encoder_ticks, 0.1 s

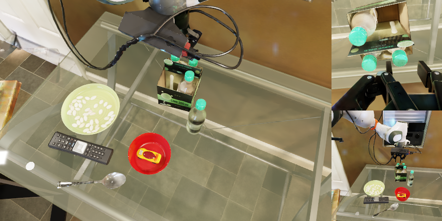R joints 11 29 5 -92 6 129 -45, 687 220 196, 9 17 -98, -83 55 2, 43. Camera 639 -186 633, 3 45 -89, 100 -7 0
2177,2381,2104,1002,2122,3515,1541,43

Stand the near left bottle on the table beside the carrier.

2177,2383,2105,1002,2121,3529,1540,43
